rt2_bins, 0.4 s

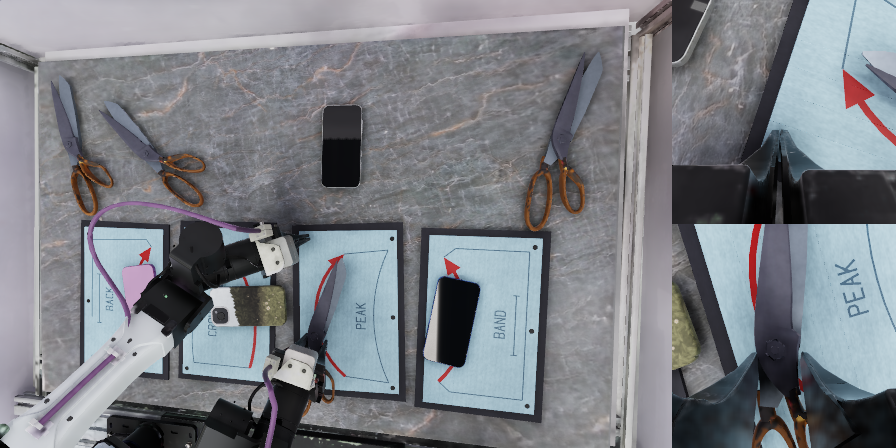R 231 -42 44, 73 -21 -65, -26 -96 1, 31. L 409 -17 25, 28 -80 -53, -94 -33 0, 0. Camera 456 -199 681, -3 19 -98, 1 -98 -19

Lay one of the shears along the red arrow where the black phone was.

0 128 129 126 128 128 128 216 128 128 128 128 128 128 255
